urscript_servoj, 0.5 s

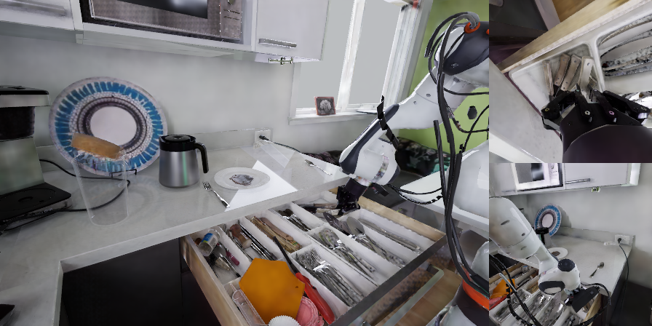R joints -56 39 24 -124 8 172 -118, 527 -281 -121, 30 11 -95, -91 33 -25, 21. Camera -35 529 382, 82 -48 -32, -49 -87 4
servoj([-0.9741, 0.6856, 0.4239, -2.1658, 0.1415, 2.9973, -2.0648])
rq_move(194)

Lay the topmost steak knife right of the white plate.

servoj([-1.1521, 0.4288, 0.5665, -2.2978, 0.2087, 2.8260, -2.0884])
rq_move(254)
